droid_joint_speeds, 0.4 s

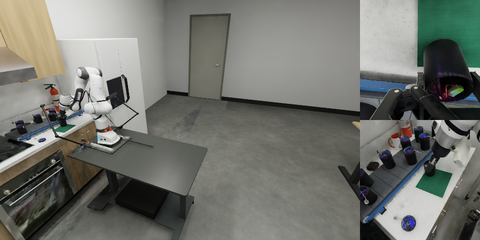R joints 106 -15 -113 -148 -62 175 40, 517 42 242, 42 8 -90, -18 98 0, 62. Camera -1264 1089 1081, 33 -83 -45, -93 -37 0

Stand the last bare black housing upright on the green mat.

[0.04, 0.02, -0.03, 0.01, -0.01, 0.00, 0.04, 0.00]
